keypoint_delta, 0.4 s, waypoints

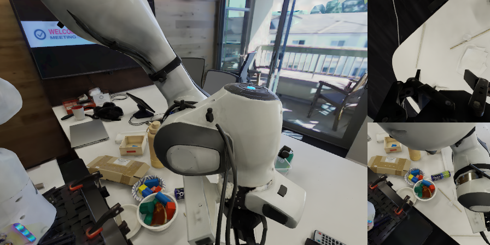R 105 413 213, 5 100 -4, -6 4 100, 88. Camera 655, -1 46 89, 100 2 0

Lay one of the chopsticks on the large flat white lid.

R523648435471506509508497508
